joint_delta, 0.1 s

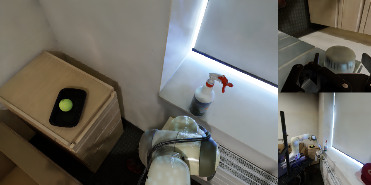R joints -19 74 -16 -103 117 116 -87, 512 -183 -168, 67 44 -60, 41 45 79, 89. Camera 150 6 1024, 51 -8 -85, -15 -99 0

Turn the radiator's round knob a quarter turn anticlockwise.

R500499501496500501497500
